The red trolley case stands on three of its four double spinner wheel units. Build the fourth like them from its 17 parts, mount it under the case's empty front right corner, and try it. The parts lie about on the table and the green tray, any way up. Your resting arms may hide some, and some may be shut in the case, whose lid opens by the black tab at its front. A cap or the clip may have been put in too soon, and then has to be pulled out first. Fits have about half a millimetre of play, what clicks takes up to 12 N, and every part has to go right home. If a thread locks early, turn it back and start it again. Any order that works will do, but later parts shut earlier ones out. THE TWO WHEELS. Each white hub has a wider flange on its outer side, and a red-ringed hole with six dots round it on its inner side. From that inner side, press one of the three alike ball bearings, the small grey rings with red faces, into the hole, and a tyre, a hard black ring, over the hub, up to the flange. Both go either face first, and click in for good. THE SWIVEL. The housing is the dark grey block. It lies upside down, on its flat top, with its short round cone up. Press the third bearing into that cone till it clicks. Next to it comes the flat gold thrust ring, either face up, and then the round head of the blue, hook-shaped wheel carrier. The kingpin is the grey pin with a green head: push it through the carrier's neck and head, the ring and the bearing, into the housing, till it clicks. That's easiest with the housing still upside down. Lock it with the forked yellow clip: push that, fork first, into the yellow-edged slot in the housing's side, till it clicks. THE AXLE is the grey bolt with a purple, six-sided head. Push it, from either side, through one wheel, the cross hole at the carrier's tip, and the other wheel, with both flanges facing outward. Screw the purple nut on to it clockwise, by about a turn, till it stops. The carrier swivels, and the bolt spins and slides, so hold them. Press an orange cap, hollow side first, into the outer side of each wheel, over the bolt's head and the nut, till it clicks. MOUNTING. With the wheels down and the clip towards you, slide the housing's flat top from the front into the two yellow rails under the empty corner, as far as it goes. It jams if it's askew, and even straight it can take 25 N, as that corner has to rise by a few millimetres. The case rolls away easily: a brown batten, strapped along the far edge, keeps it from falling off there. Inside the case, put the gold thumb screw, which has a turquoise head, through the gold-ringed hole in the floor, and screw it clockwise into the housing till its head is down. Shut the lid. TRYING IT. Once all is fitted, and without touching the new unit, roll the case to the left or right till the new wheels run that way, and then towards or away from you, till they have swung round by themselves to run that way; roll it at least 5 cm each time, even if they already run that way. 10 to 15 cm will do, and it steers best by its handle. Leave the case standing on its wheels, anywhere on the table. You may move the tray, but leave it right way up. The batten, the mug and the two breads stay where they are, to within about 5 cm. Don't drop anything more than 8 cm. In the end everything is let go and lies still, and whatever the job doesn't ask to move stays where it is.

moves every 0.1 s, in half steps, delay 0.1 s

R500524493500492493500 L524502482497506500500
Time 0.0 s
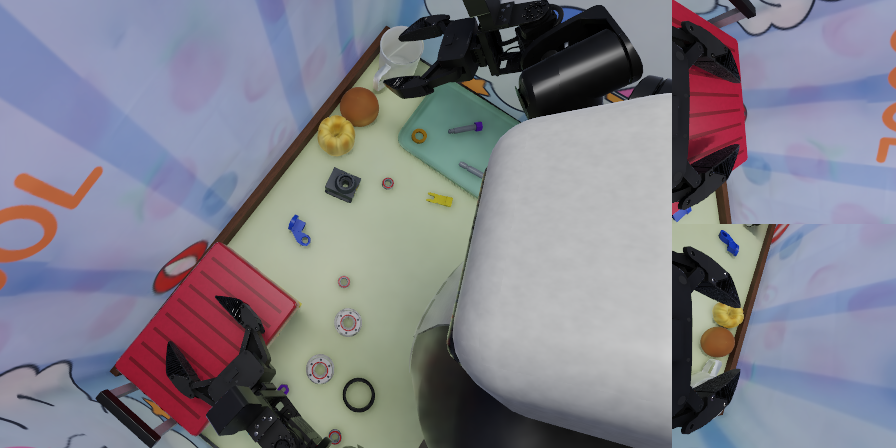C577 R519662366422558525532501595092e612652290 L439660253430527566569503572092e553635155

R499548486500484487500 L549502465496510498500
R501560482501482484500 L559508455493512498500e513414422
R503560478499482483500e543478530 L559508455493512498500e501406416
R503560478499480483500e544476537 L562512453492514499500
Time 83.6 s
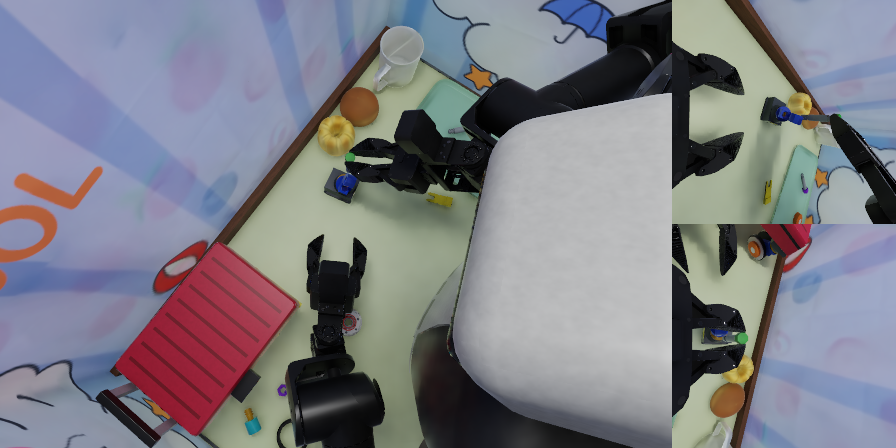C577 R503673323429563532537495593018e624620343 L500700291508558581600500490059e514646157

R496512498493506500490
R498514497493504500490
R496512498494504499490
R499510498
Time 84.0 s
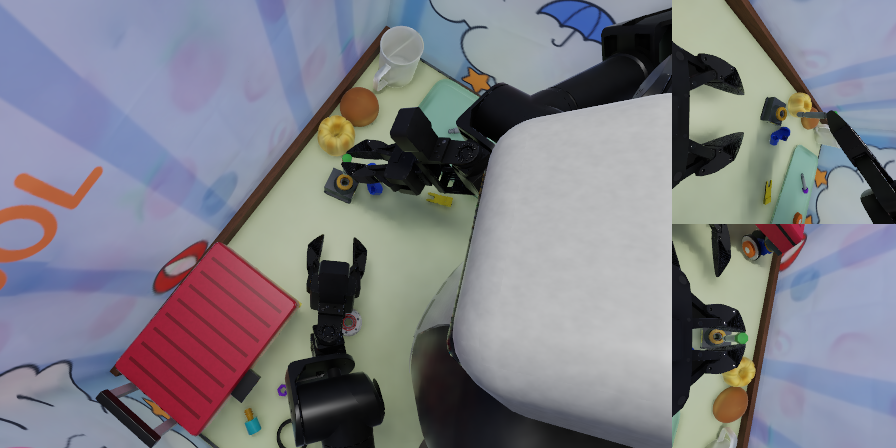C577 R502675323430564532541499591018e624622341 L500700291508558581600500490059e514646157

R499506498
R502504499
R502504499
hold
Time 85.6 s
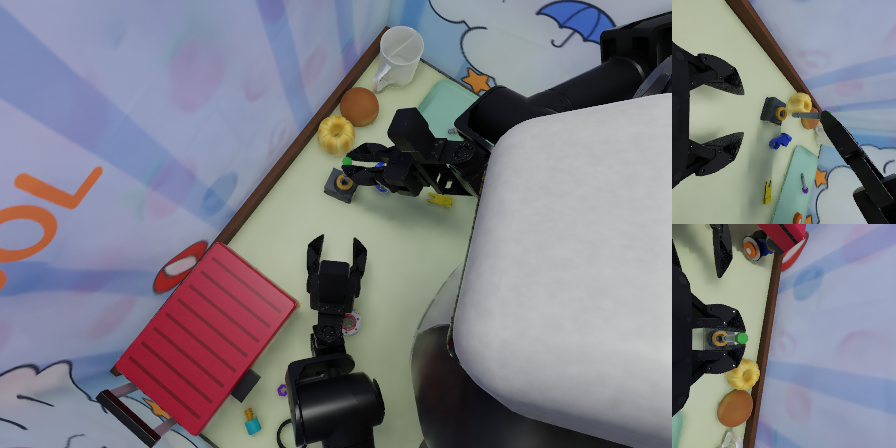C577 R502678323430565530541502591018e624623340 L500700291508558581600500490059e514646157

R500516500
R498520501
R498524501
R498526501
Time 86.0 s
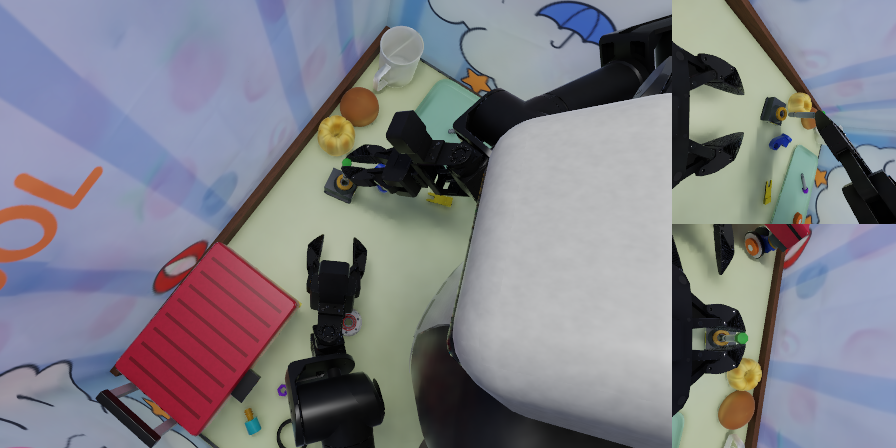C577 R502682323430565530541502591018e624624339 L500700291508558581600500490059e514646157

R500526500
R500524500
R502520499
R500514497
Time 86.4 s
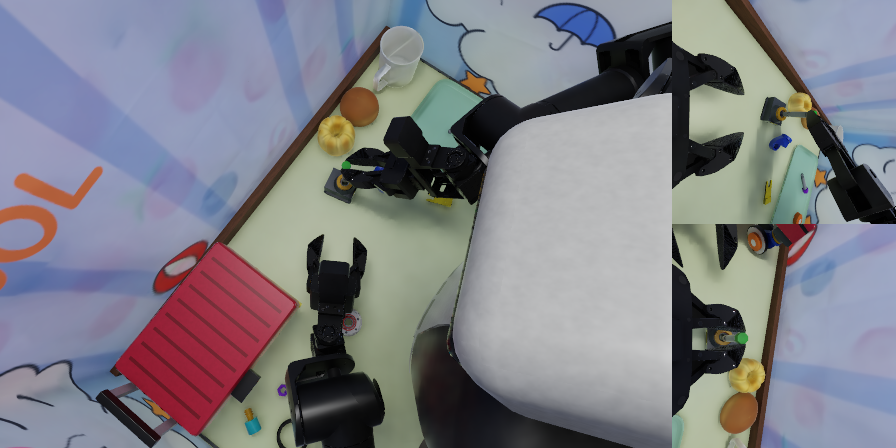C577 R502687323430565530541502591018e624625338 L500700291508558581600500490059e514646157

R500512497
R499510498
R500512500
R500512500
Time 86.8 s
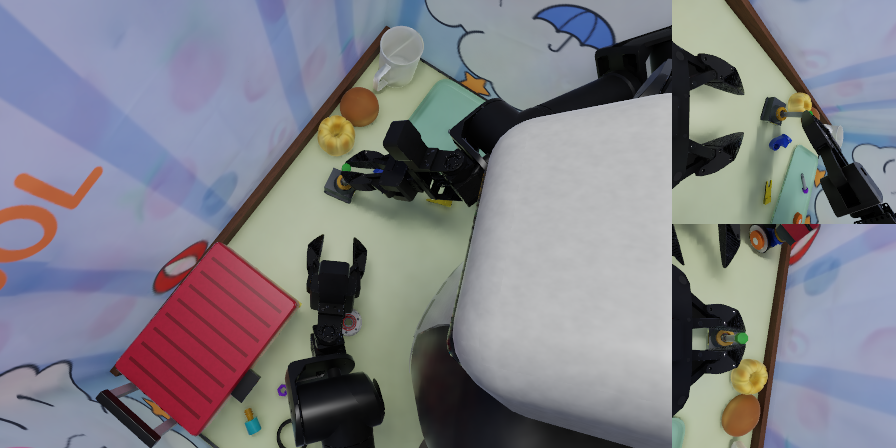C577 R502689323430565530541502591018e624626337 L500700291508558581600500490059e514646157

R500512500
R500506500
hold
hold
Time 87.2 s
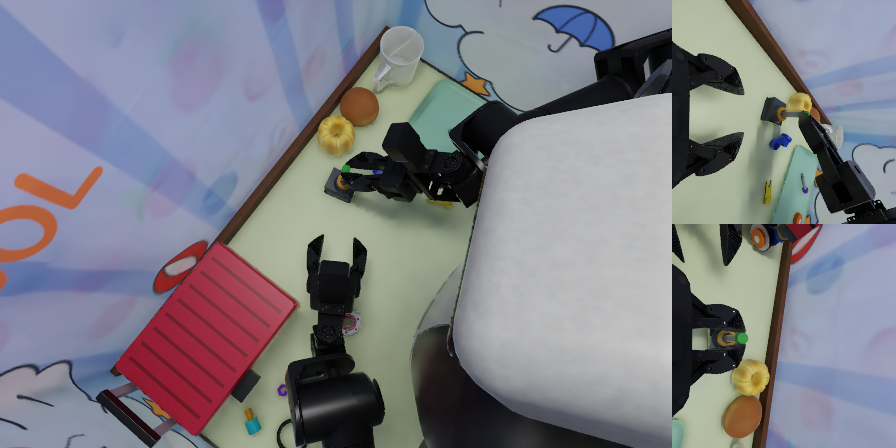C577 R502690323430565530541502591018e624627336 L500700291508558581600500490059e514646157

hold
R499500498500500500514
R499500498500500500508
R500500500500500500506
hold
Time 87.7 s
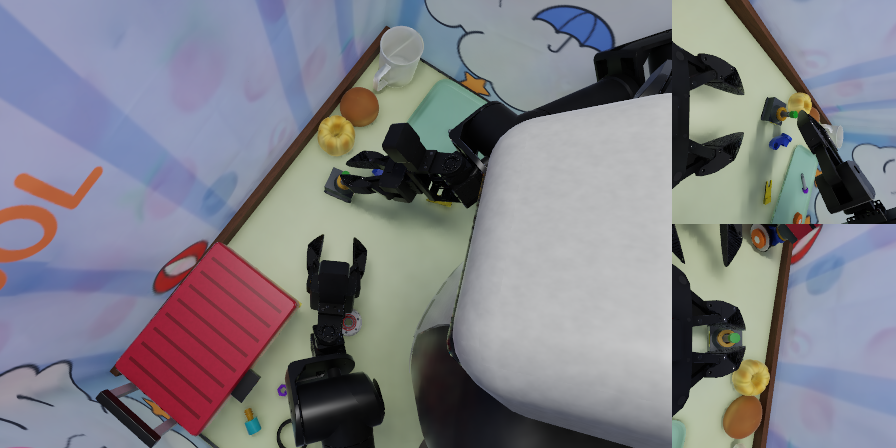C577 R502690323430565530541502591025e624627336 L500700291508558581600500490059e514646157

hold
hold
R498482501
R498464501
R494468495500500503474
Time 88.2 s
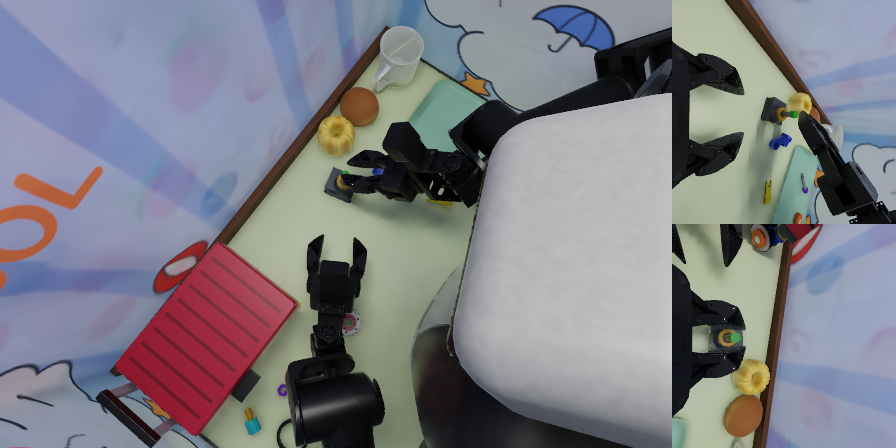C577 R502687323431566530541502591025e624627337 L500700291508558581600500490059e514646157

R491486489501500502474
R496510491500500500483
R497518492
R502528499
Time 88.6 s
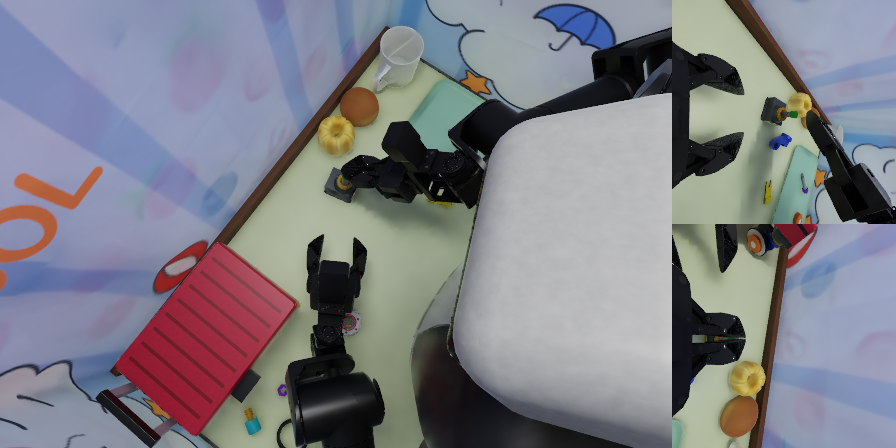C577 R501687322430565530541502591000e624627336 L500700291508558581600500490059e514646157

R502528496
R503518498
R502516496
R500516497
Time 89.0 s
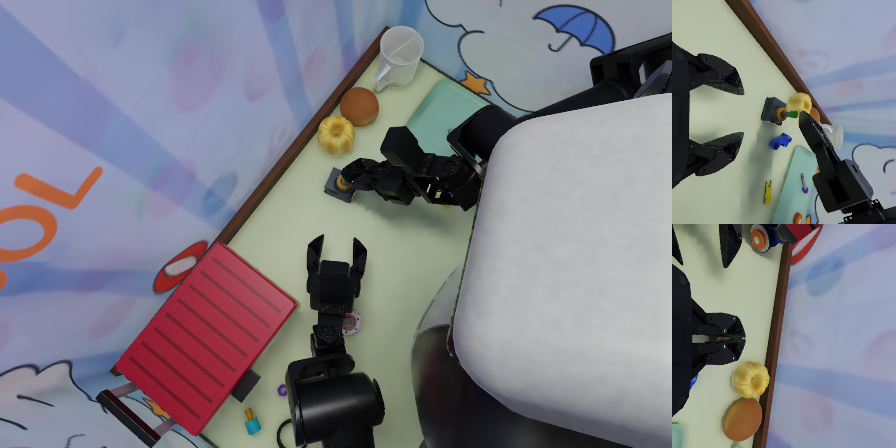C577 R501691322430565530541502591000e624629335 L500700291508558581600500490059e514646157

R500518497
R500512497
R502510496
R503510498
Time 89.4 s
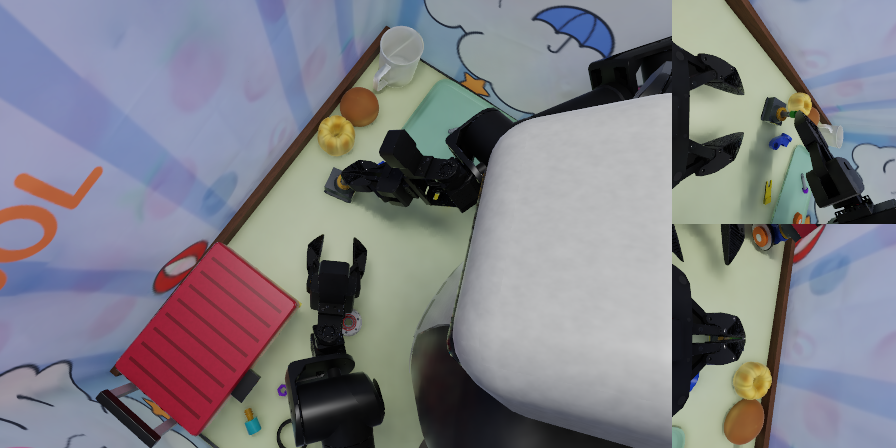C577 R501694322430565530541502591000e624629334 L500700291508558581600500490059e514646157

R503508498
R505508496
R504510495
R504510495
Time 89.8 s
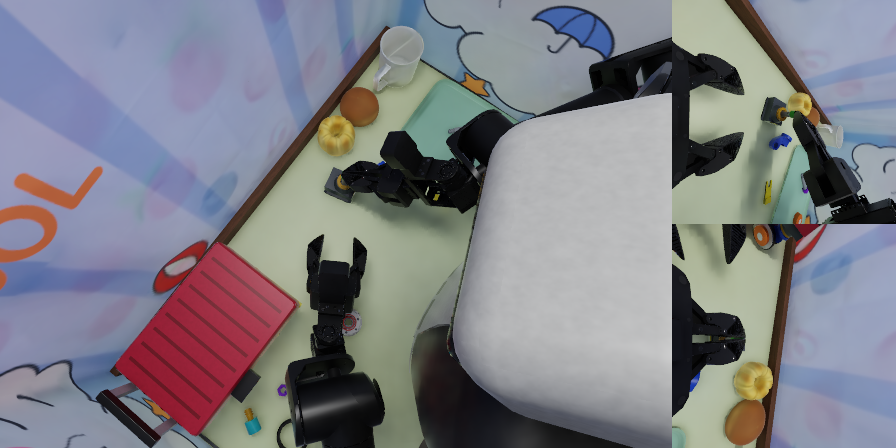C577 R501695322430565530541502591000e624629334 L500700291508558581600500490059e514646157

R502506496
R505506496
R505506496
R505506496
R503506498
R503506498
R503506498
R503506498
R503506498
R503506498
R503506498
R504506499
R504506499
R506498501499488498540
R508490501500478500540
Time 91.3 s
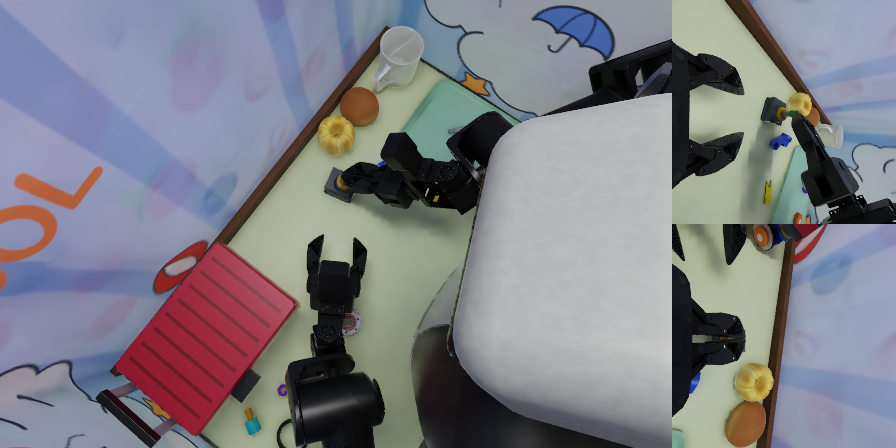C577 R501695321429565527538503592006e625627336 L500700291508558581600500490059e514646157

R512494509502468503540
R510498510504464505540
R509500518505462506528
R505498514503462508517
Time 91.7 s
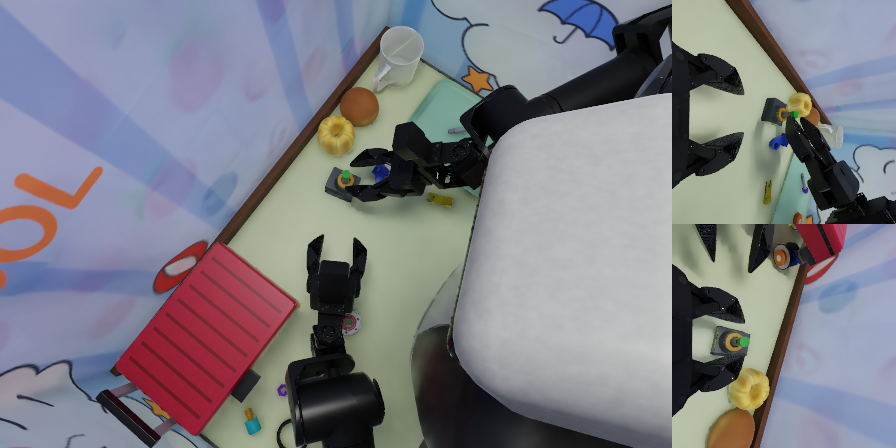C577 R504695321423563508513504599059e626615344 L500700291508558581600500490059e514646157

R507502515505462506506
R507500512505462506500
R505500514503464508500
R501500514503462508500
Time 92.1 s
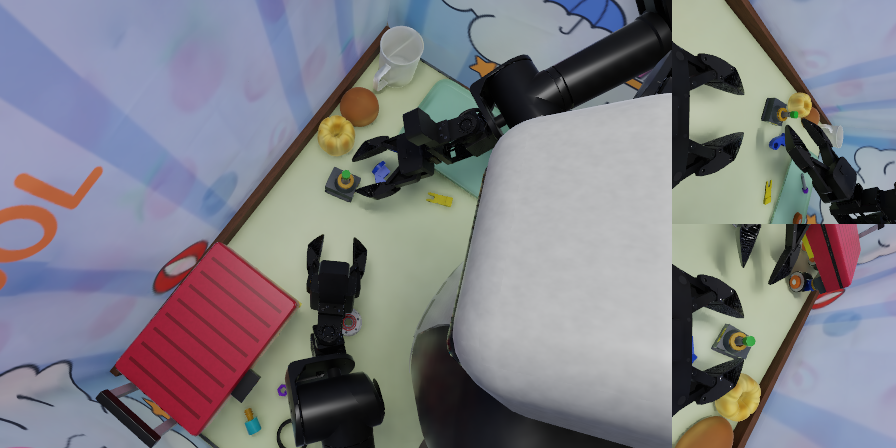C577 R507697322421560486485503599064e626608349 L500700291508558581600500490059e514646157

R494516512503466508500
R486526511503470508500
R478532501501484504500
R474524502e496552475
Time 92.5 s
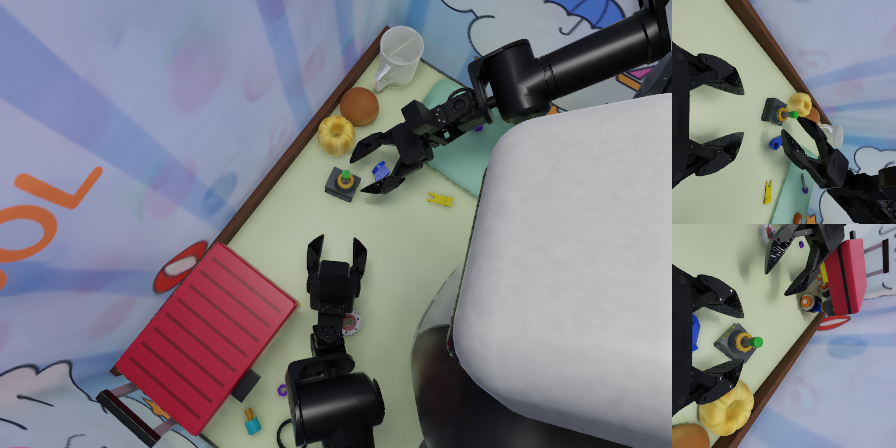C577 R507704323424559471465501594064e624611348 L500700291508558581600500490059e514646157

R475516494e497542477
R479510499
R483504501
R484502499
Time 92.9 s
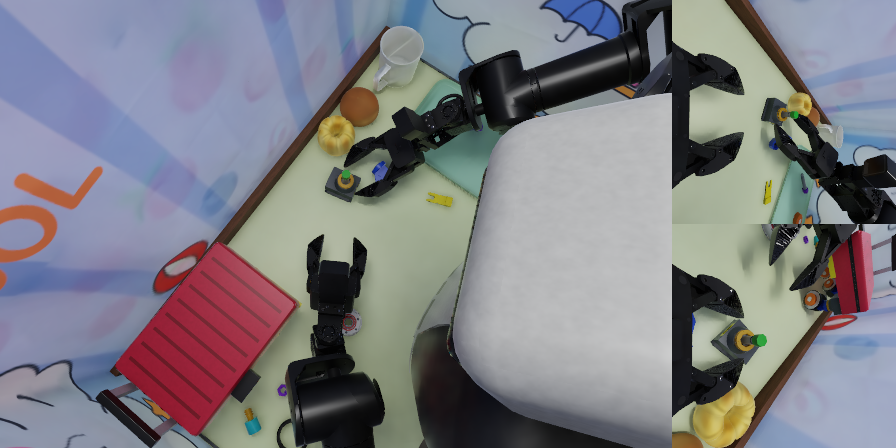C577 R504708322424558471465501594065e623618344 L500700291508558581600500490059e514646157

R486502498
R486502498
R487500500
R487500500
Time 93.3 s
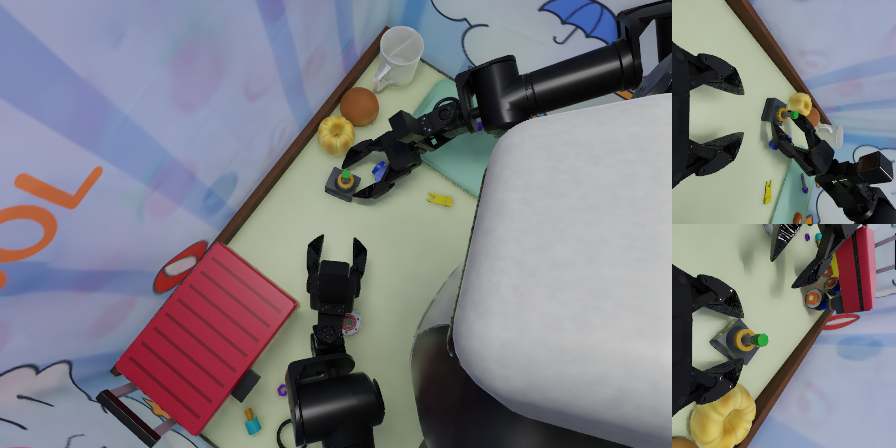C577 R503710322424558471465501594065e623621343 L500700291508558581600500490059e514646157

R486500498
R488498497
R490494500502500503468
R493494500501500502467
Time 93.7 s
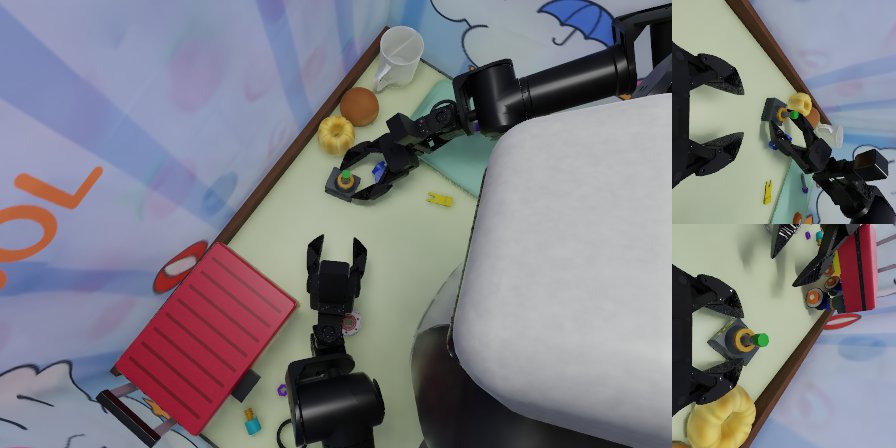C577 R502711322424558472465500594059e622622342 L500700291508558581600500490059e514646157

R494494499501498502474
R496498498501498502484
R497498500501500502484
R497498500500500500484
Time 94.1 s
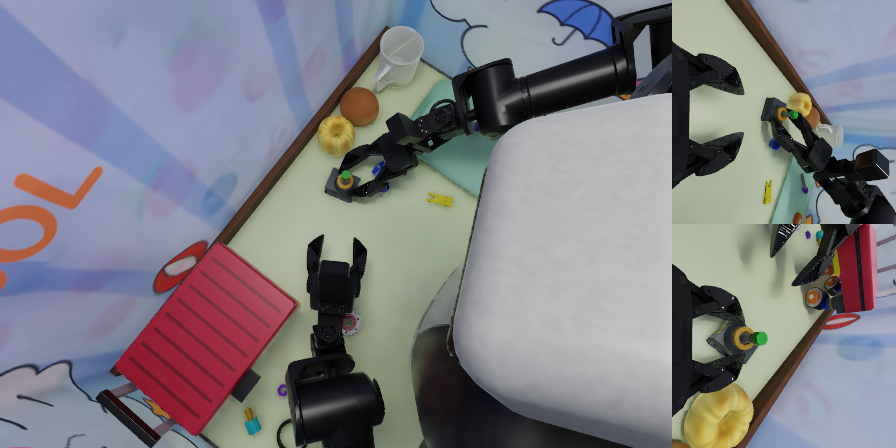C577 R502711322423558471465500594049e622622342 L500700291508558581600500490059e514646157

hold
hold
hold
hold
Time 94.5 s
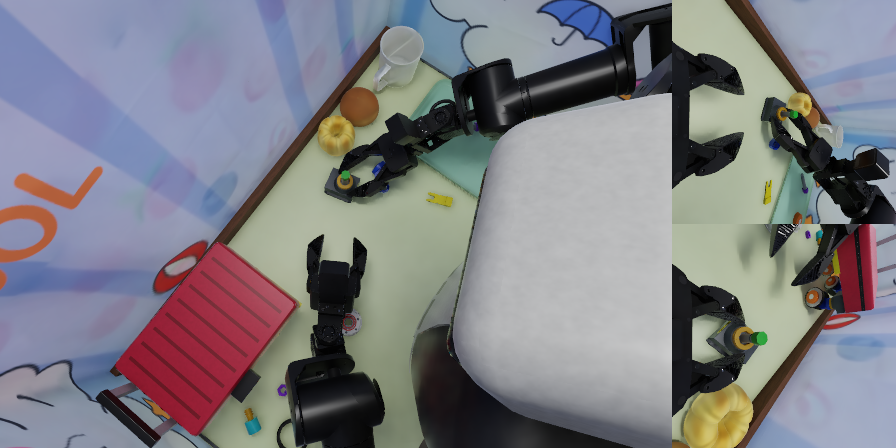C577 R501711322424558471465500594049e622622342 L500700291508558581600500490059e514646157

hold
hold
hold
hold
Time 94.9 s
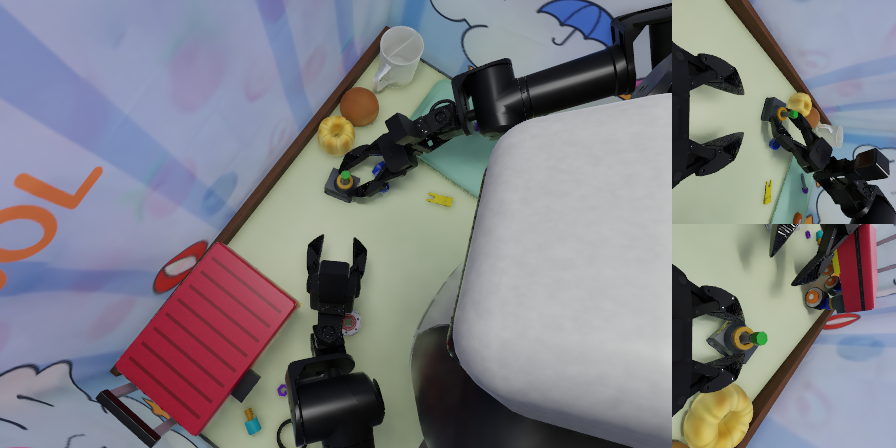C577 R501711322424558471465500594049e622622342 L500700291508558581600500490059e514646157

hold
hold
hold
hold
hold
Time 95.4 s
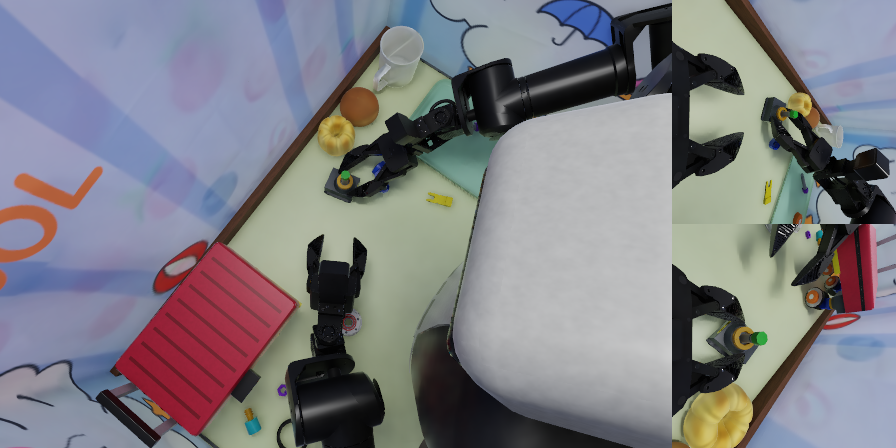C577 R501711322424558471465500594049e622622342 L500700291508558581600500490059e513647159

hold
L502492529498506501477
L504484558498514501477
L501476570501514502481
L500480568500514503492
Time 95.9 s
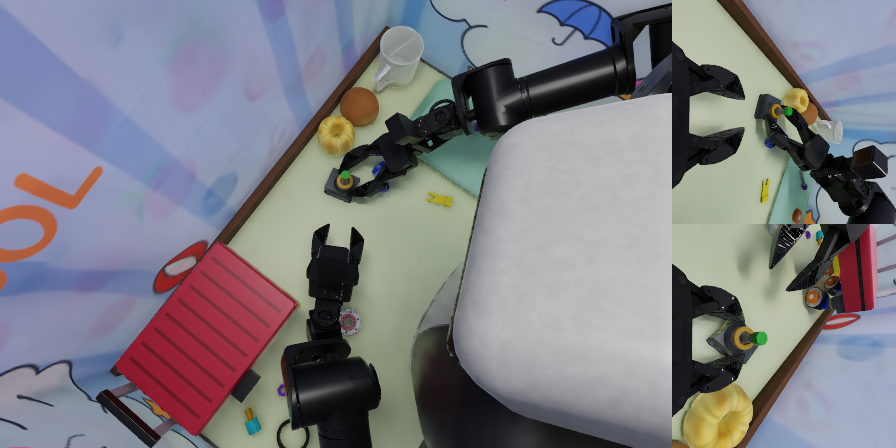C577 R501711322424558471465500594049e622622342 L501699297513559580599499485041e510650164

L505480572498516501500
L502478569500514503500
L500482563500512503500
L503490553498510501500
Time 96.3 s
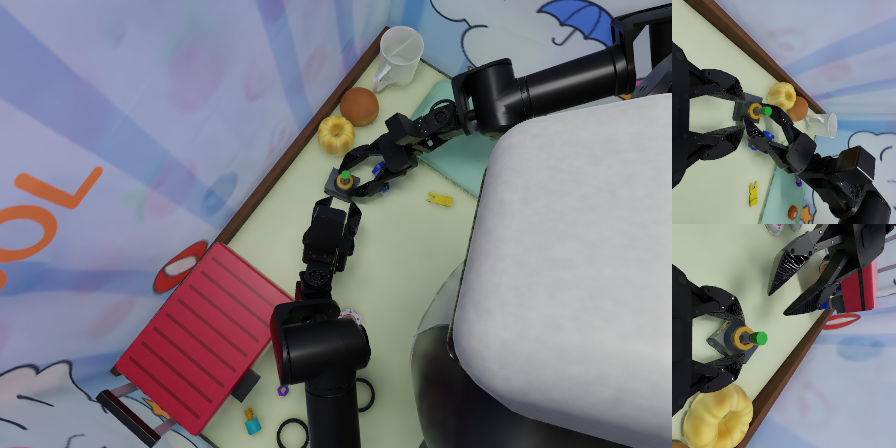C577 R501711322424558471465500594049e622622342 L502696310520560578597500475036e503654178

L501490547500508500500
L501494534500506500500
L502504526
L505510519
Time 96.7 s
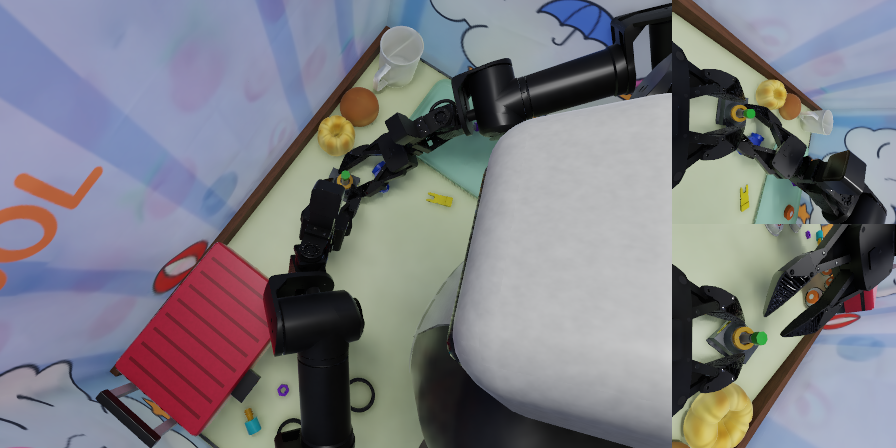C577 R501711322424558471465500594049e622622342 L502694318524560576595500470036e499655187

L505510516
L501506512
L503506510
L503508510e489498509
